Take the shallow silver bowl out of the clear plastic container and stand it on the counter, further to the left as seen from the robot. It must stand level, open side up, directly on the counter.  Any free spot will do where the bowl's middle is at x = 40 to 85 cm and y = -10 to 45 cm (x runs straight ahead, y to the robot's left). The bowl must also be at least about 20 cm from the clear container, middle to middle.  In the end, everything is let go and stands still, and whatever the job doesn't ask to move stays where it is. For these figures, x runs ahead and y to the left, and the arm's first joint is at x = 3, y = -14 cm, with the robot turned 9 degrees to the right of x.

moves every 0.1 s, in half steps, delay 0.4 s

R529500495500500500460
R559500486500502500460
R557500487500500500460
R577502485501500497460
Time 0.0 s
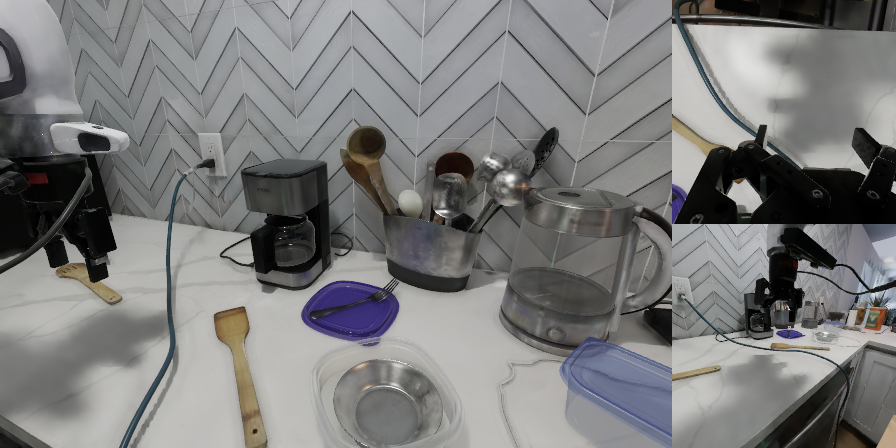C520 R410559356493600498409494541087e372471246

R586502485500500496464
R599502484500500496474
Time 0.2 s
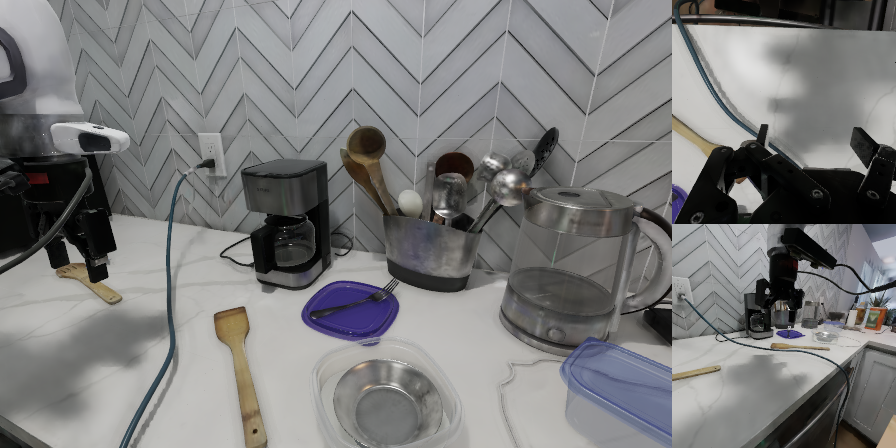C520 R410559355493600498409494542080e372471246

R580500490500498496484
R584500493500498496494
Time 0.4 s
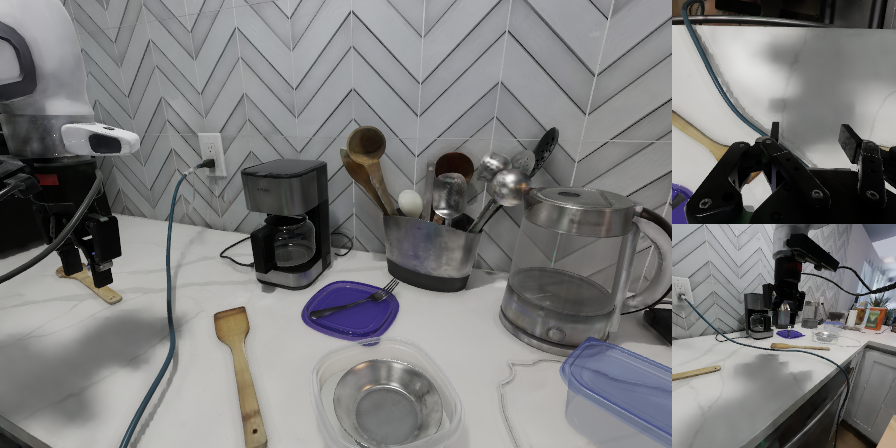C520 R415559354492600499410494543060e372470246

R588500492
R601500490500500496500
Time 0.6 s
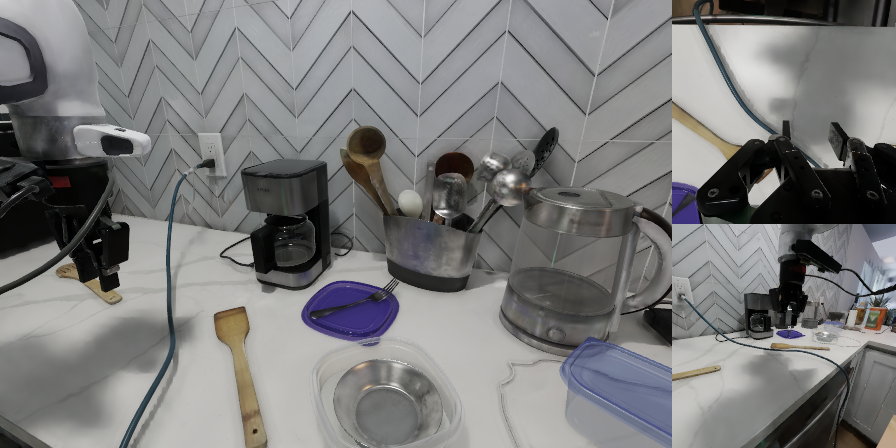C520 R420560352493600499410494543040e373470247

R586500492
R590502491
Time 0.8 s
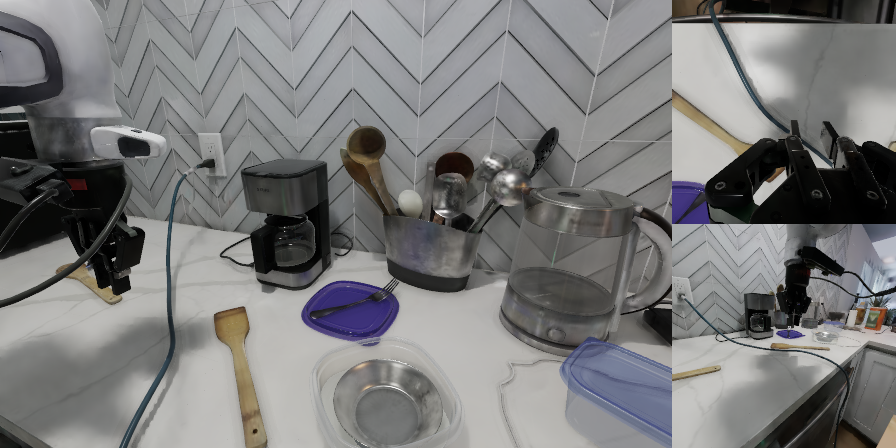C520 R426560351493600499410494544028e374470248

R594504491500500496500
R604504488
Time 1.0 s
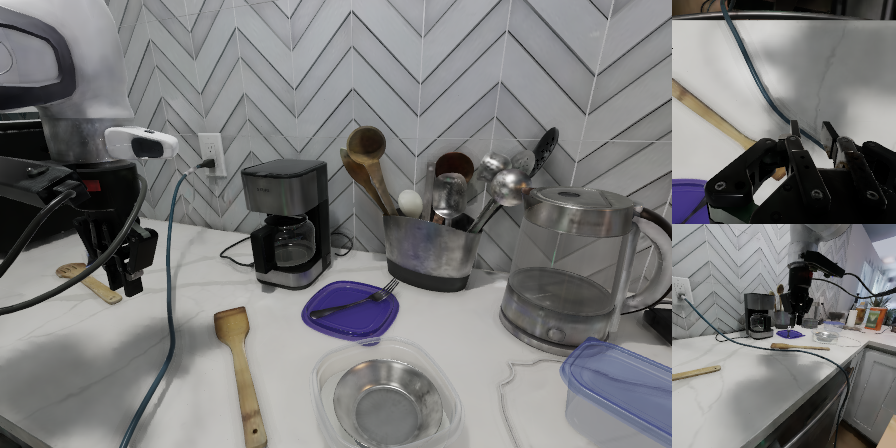C520 R431561350494600499410495544028e375470249

R587502491500500496500
R590504491500500496500
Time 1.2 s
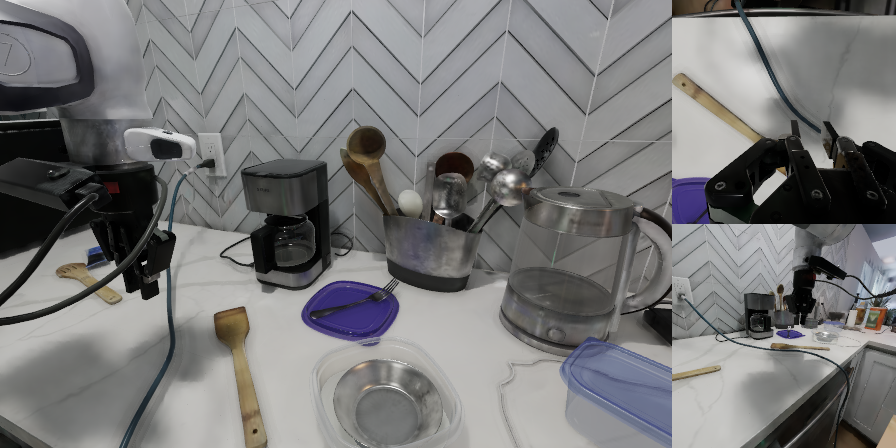C520 R437561348494600499411495545028e376470250

R594506491500500493500
R604508488500500493500
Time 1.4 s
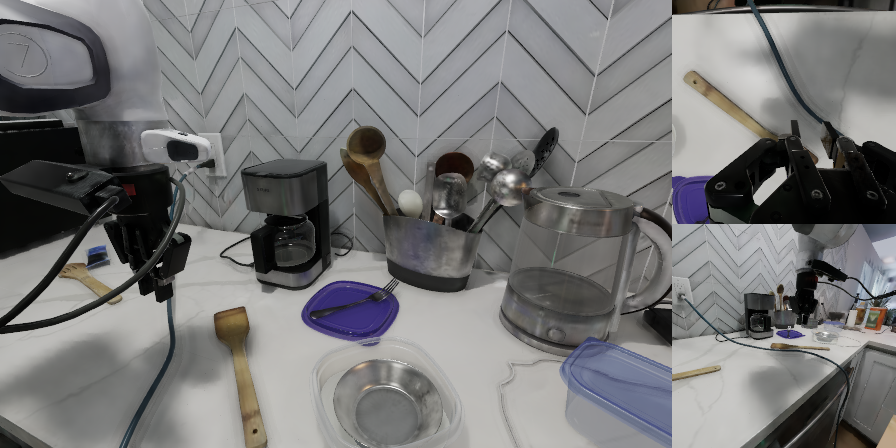C520 R442562347494600499411495546028e378470252

R586506489
R588506488
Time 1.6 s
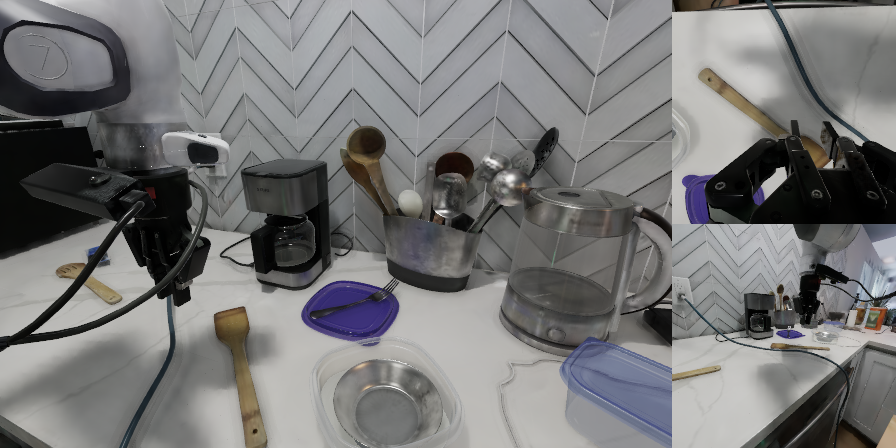C520 R448562346494600499412495547028e379470254

R593508489500500496500
R606510487
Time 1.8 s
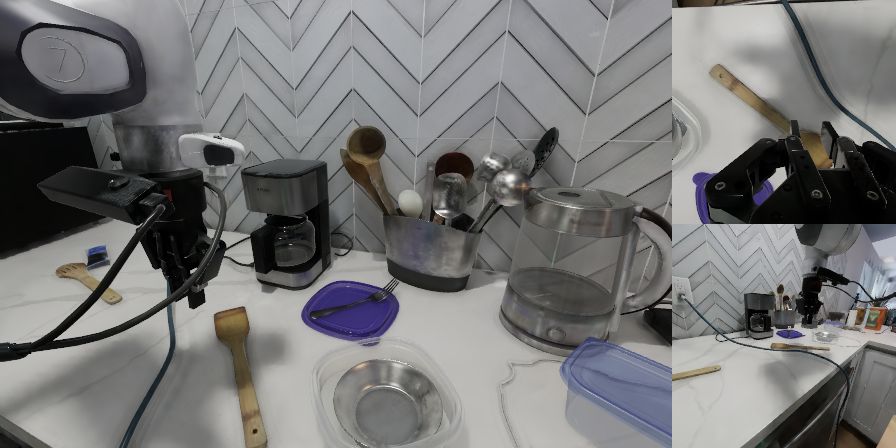C520 R454563345495600500412496547028e381469256

R589508490
R592510488497500495500
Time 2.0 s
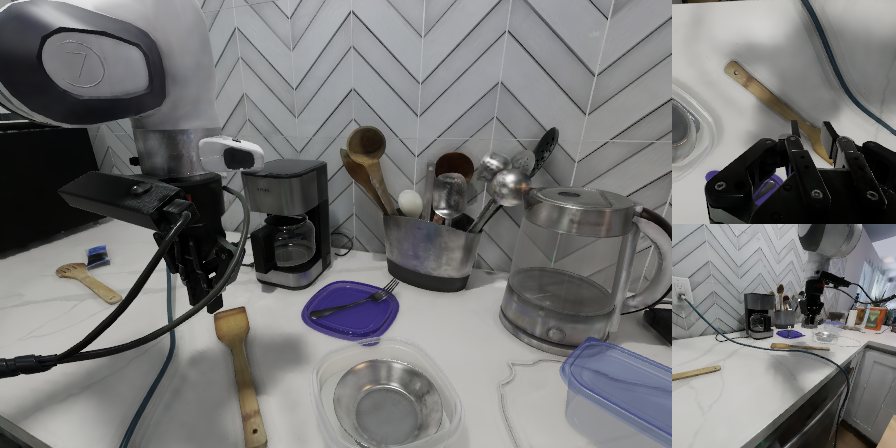C520 R460564344496600500412496548028e383470257

R595512488
R604514488499500494500
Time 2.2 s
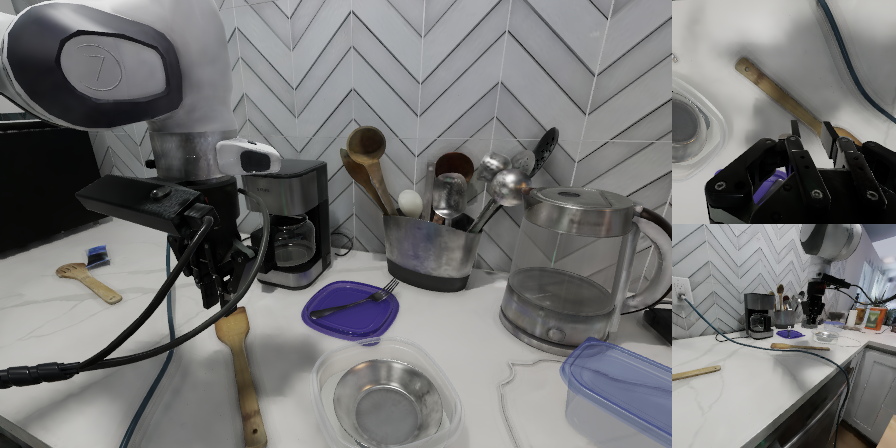C520 R465565343496600501413497549028e385470259

R588512488
R591516489
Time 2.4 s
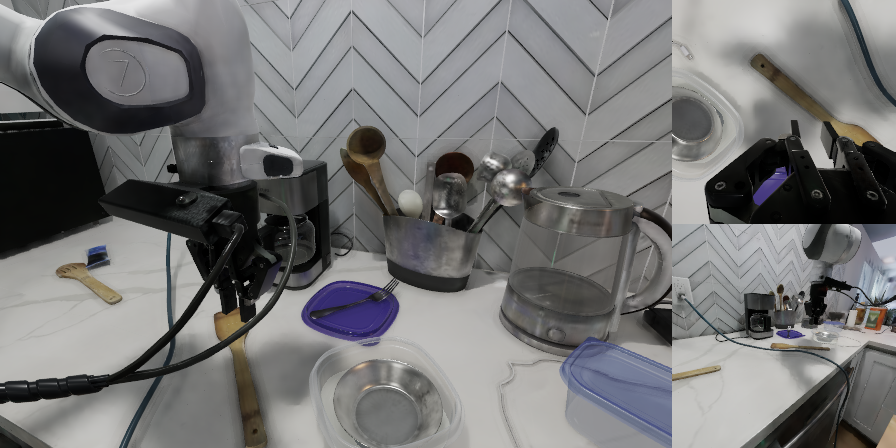C520 R471566341497600500413497550028e387470262

R591518489
R593518489501500497500
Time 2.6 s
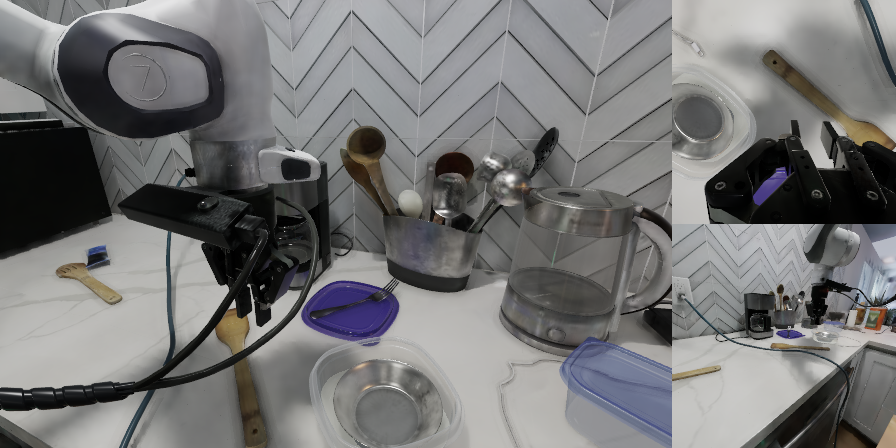C520 R476567340497600500414498550028e390470264

R586516492
R574516496
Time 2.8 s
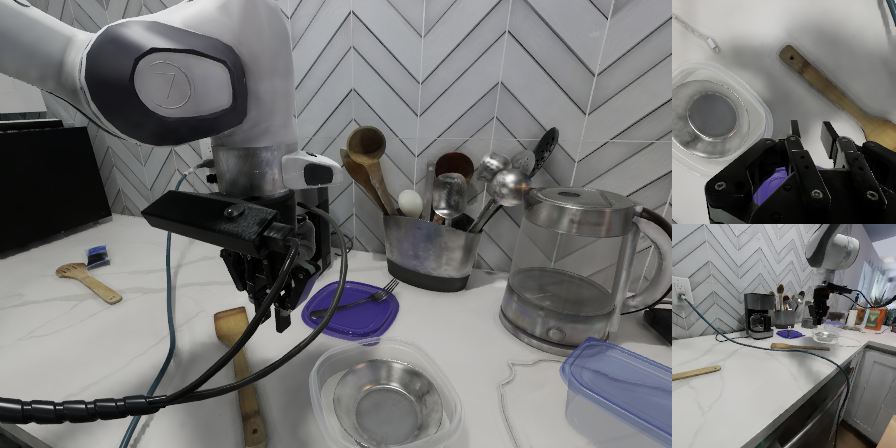C520 R482568339498600500414498551028e392471266

R564516499
R555514503
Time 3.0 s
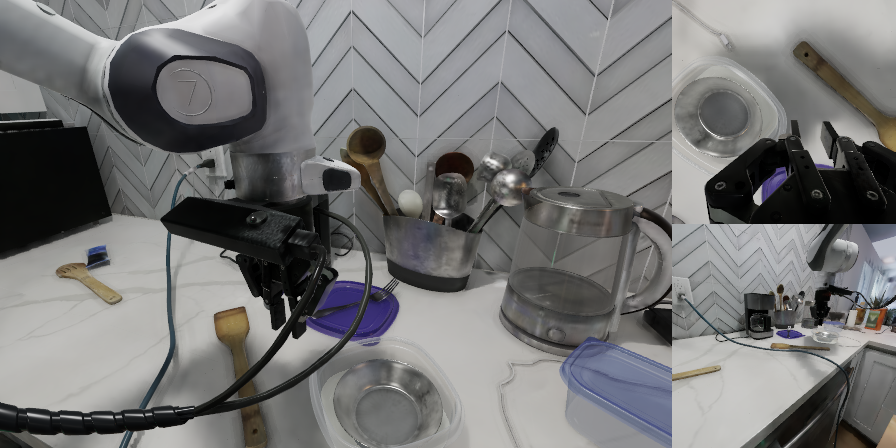C520 R488570337499600499414499551028e395472269

R548510502
R541508504
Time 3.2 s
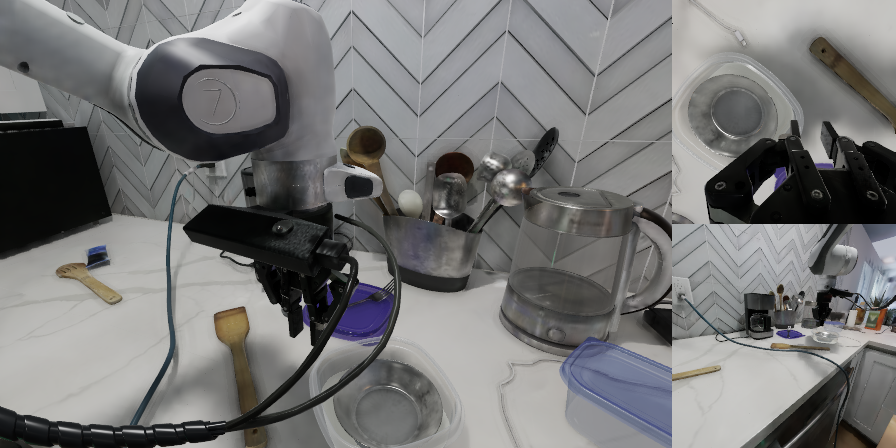C520 R493571336499600499414500552028e398473271

R539506503
R536504502
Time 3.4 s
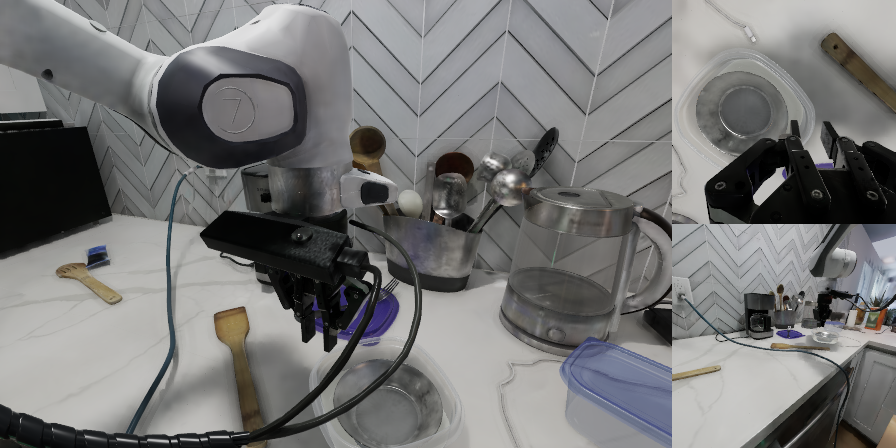C520 R497573335499600499414500552028e400474273

R536504502
R535504500
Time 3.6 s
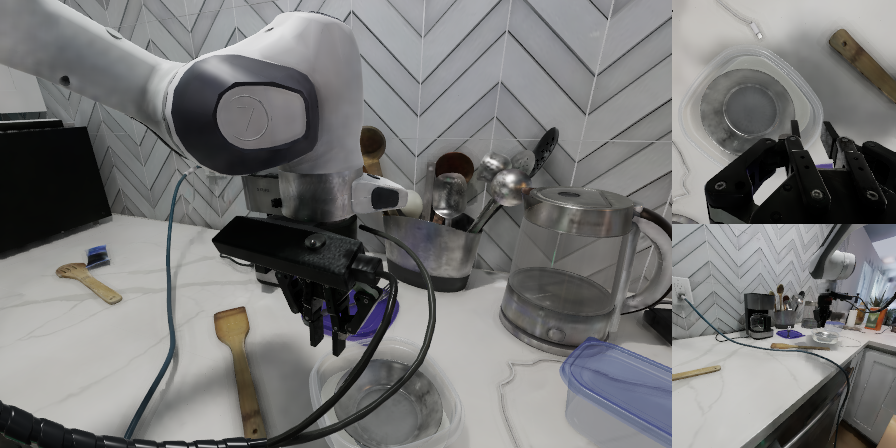C520 R499574335499600499414500552028e401474274

R532502502
R525500504
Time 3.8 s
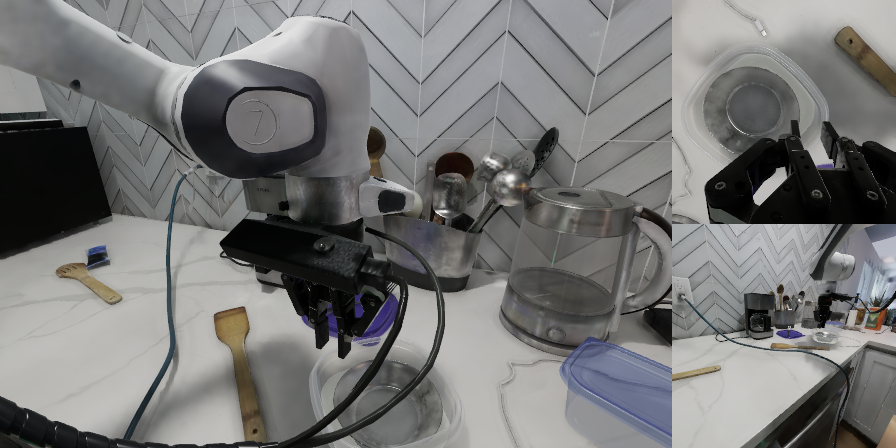C520 R501575335499600499414500552028e403475275

R521498504
R517496506
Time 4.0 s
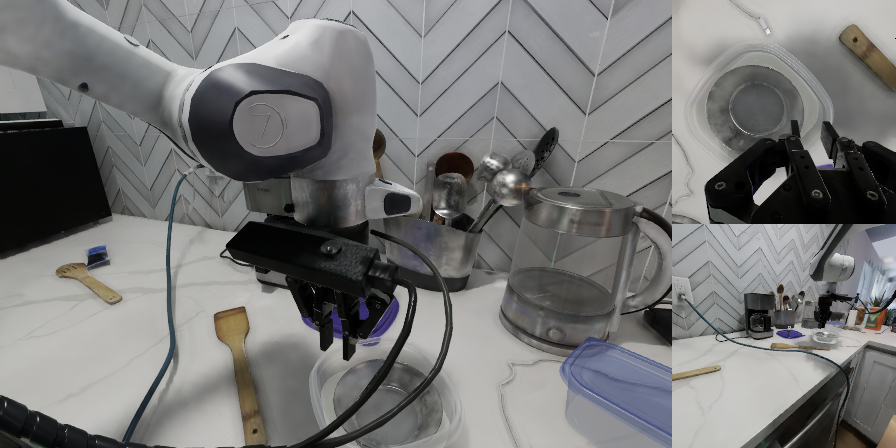C520 R502576334499600499414500552028e403475276

R516496504
R516496504
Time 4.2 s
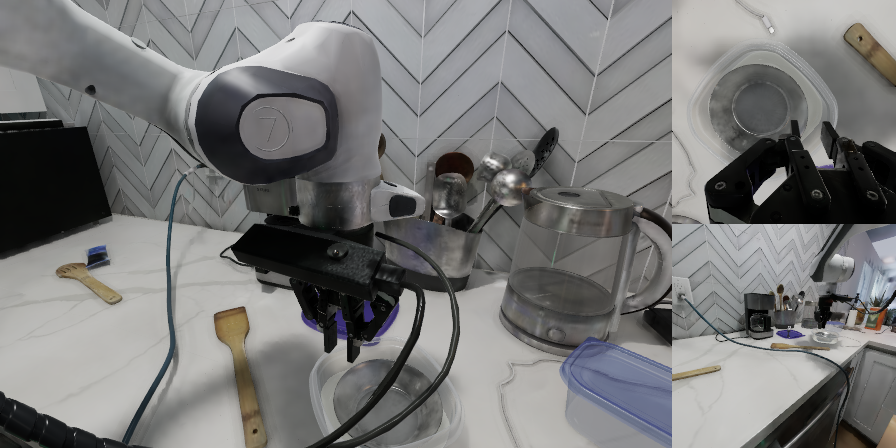C520 R503576334499600499414500552028e404476276

R514496504
R510498501
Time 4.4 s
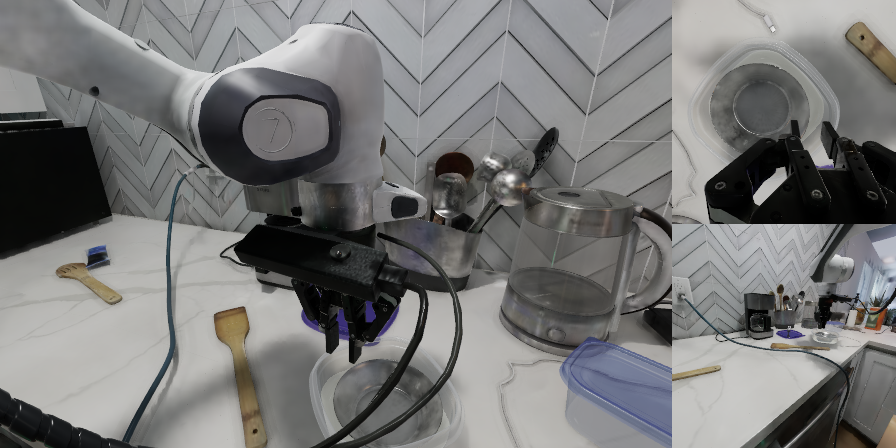C520 R503576334499600499414500552028e404476276

R504500502
hold
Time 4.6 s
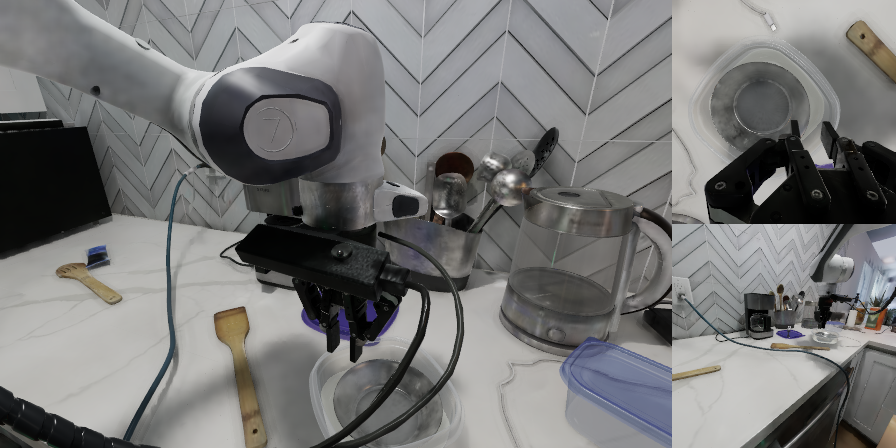C520 R504576334499600499414500551028e405476277

hold
hold
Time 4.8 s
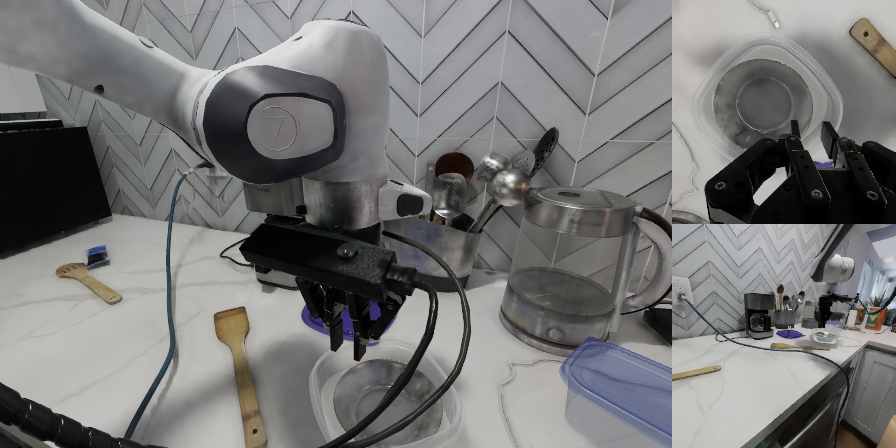C520 R505576334499600500414500551028e405476277

hold
R491510501
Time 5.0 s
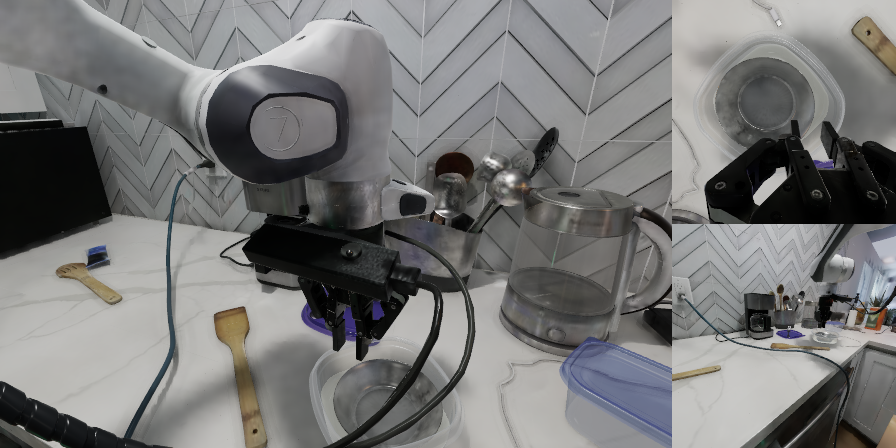C520 R506576335500600500414500551028e405476277

R487522501
R487538501
R487552498
R489560497
R489562497
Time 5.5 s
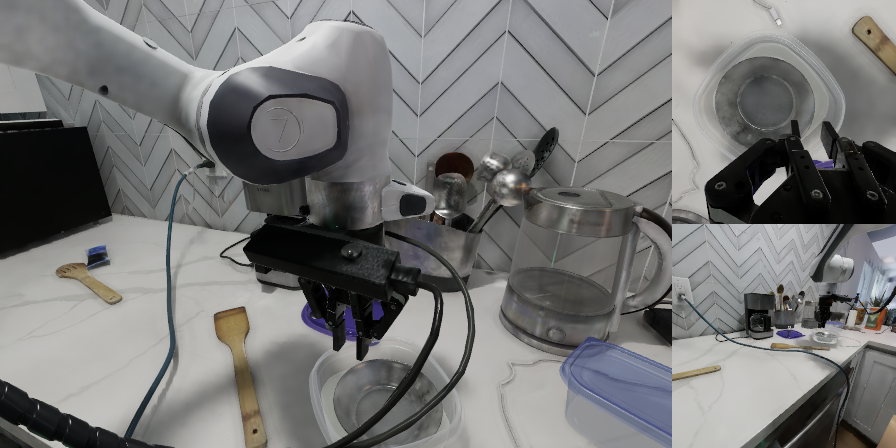C520 R506576335500600500414500551028e406476277

R491558496
R491554496
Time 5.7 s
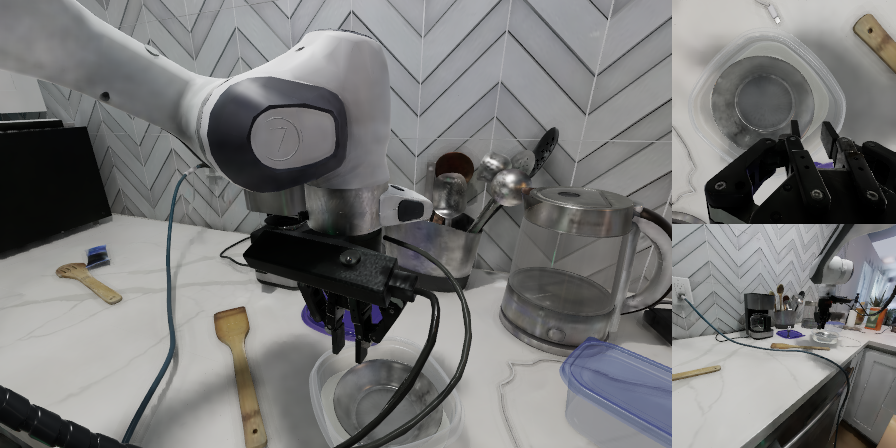C520 R505578335500600500414500551028e406477278

R491544496
R491536496
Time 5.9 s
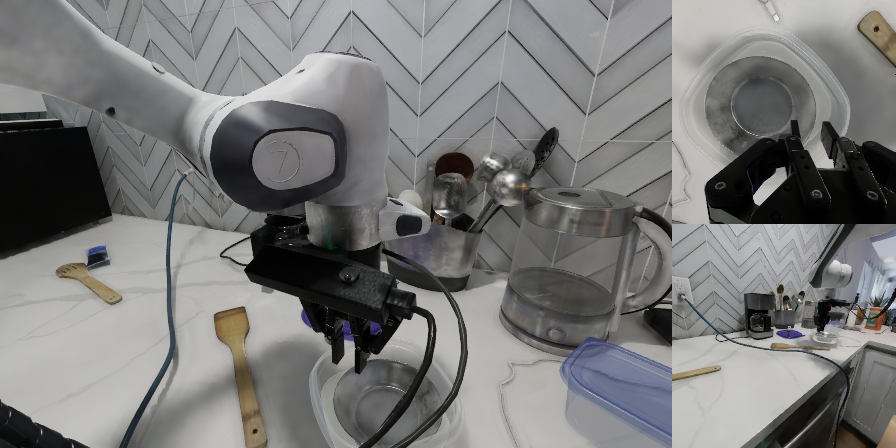C520 R505583335500600500414500551028e407477279

R491524496
R491514496
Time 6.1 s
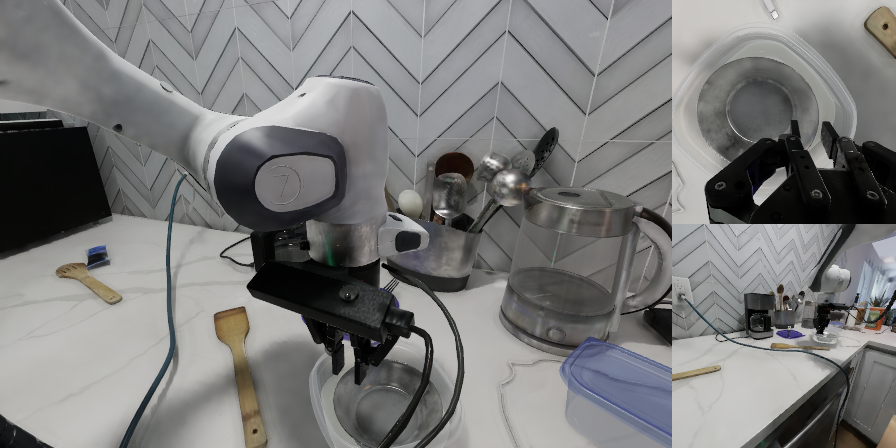C520 R505587335500600500414500551028e408478280

R491506496
R491504496
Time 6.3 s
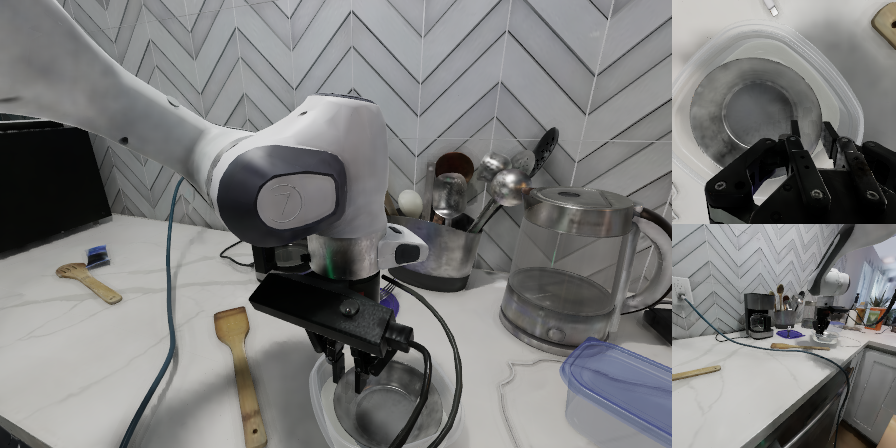C520 R505591335500600500414500551028e409479281

R490504494502500499495
R490502494500500500495
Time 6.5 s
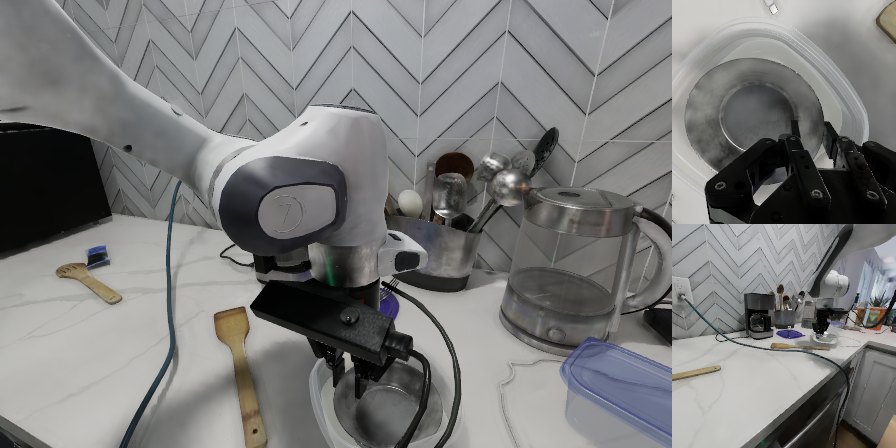C520 R505592335500600500414500551028e409479281

R491500496500500500494
R494496497
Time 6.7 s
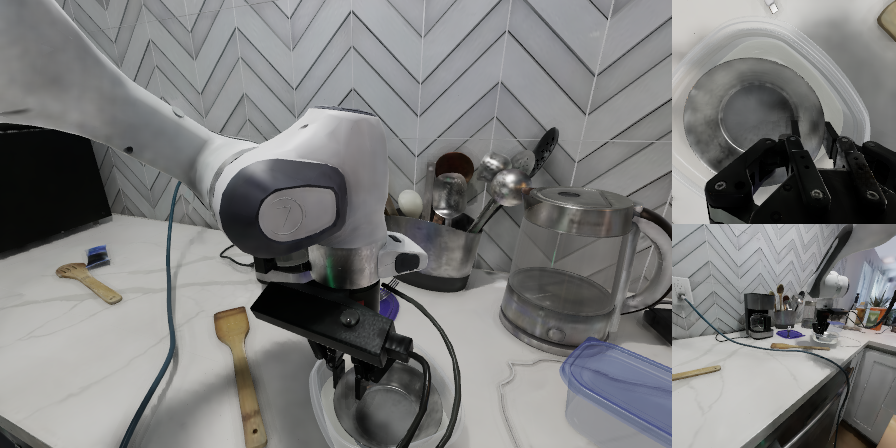C520 R505593335500600500414500551028e409479282

R494494497500500500477
R496494498500500500478
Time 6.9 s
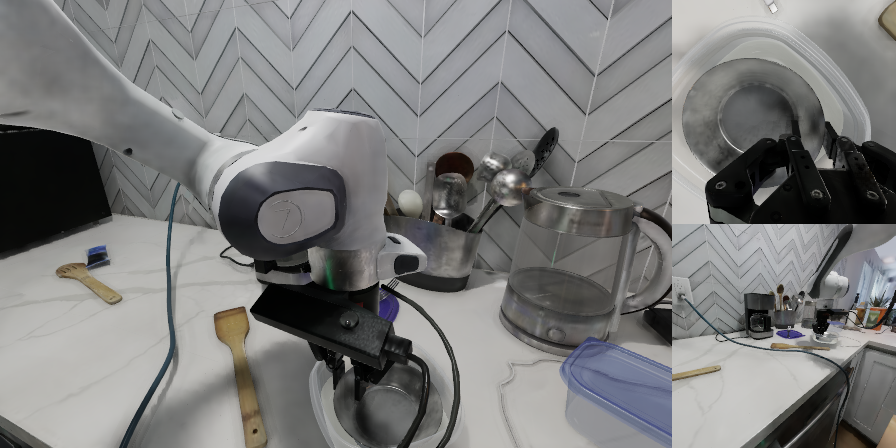C520 R505593335500600500414500551026e409479282

R498496497500500500481
R496502498500500500482
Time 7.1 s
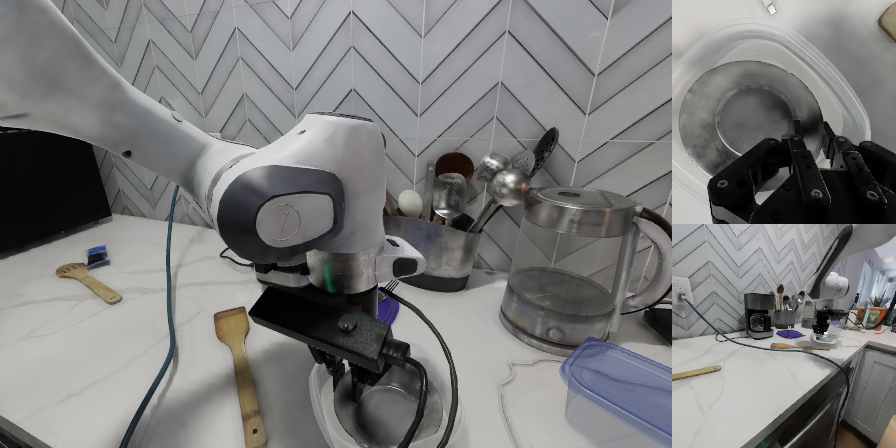C520 R505594335500600500414500551023e409479281

R492500498498500501483
R489496497498500501484
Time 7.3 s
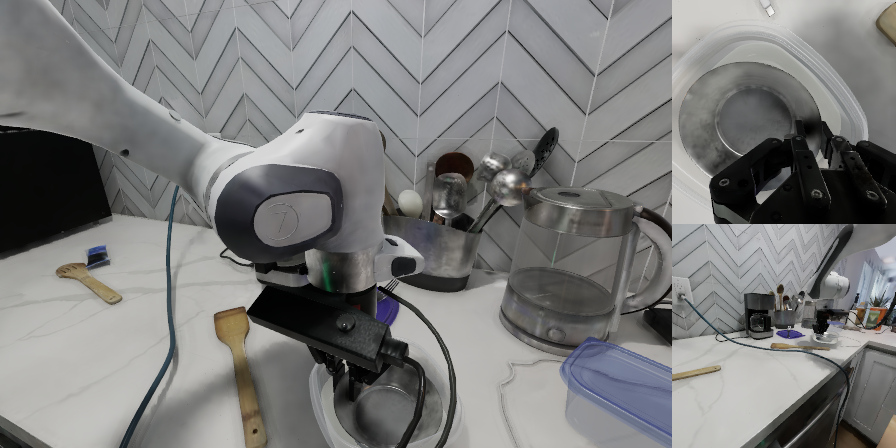C520 R504593335500600500414500551019e409479281

R487478498497500499484
R486460496495500499490
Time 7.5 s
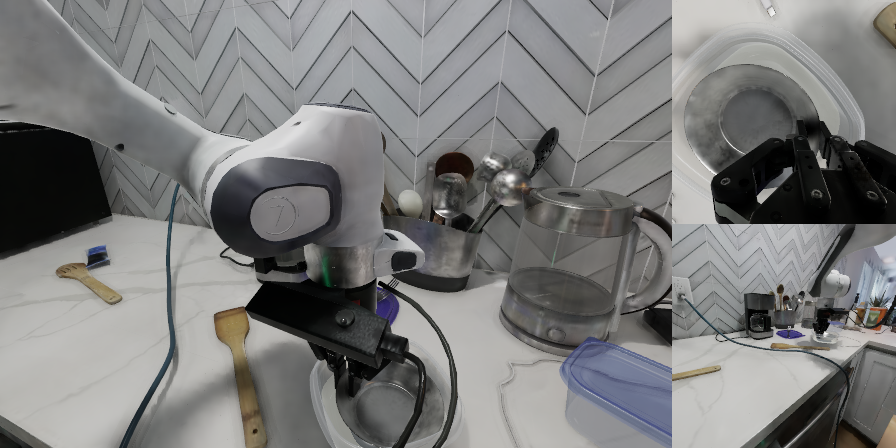C520 R504592335500600501414500551016e408478280

R488440495488500488490
R488424495483502480487
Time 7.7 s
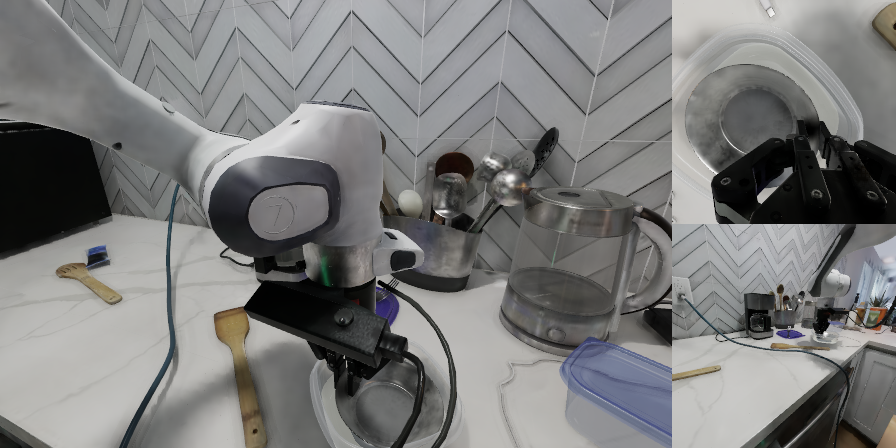C520 R504591335500600501414500551016e408478280

R486414496478506471489
R487410498476506467493
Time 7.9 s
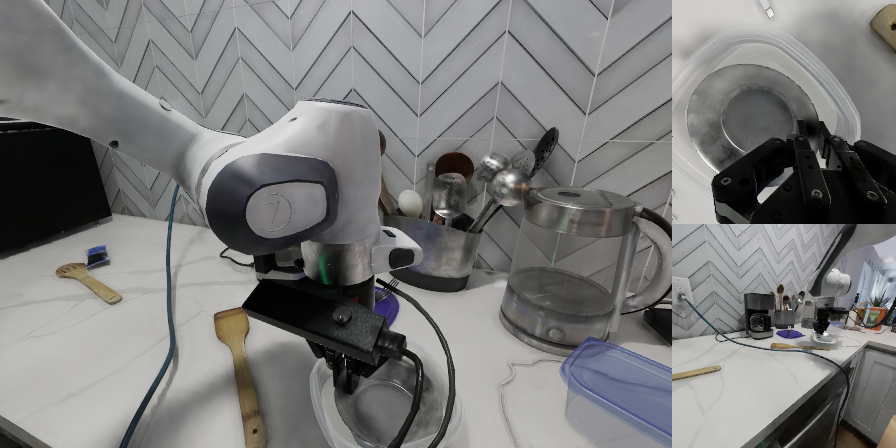C520 R504590335501600501414500550015e407478279

R492416498477508469500
R502418496481508472500
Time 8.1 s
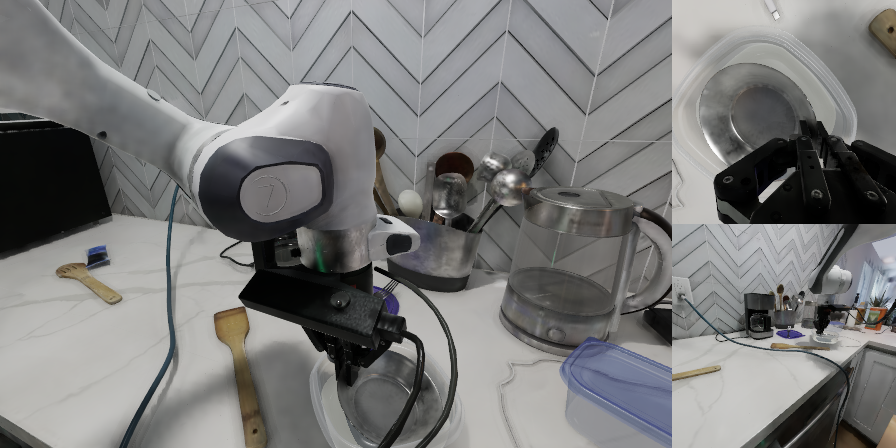C520 R505586335505600499413505549009e405476278

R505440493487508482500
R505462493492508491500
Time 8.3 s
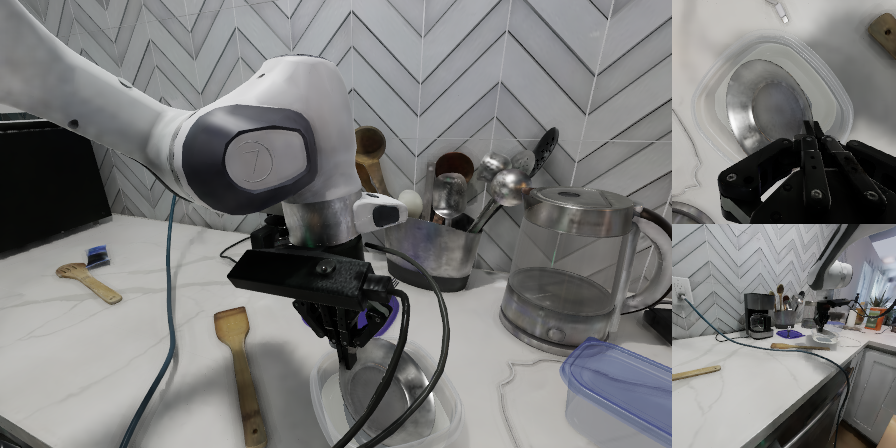C520 R505580335513599494413514548003e402475275

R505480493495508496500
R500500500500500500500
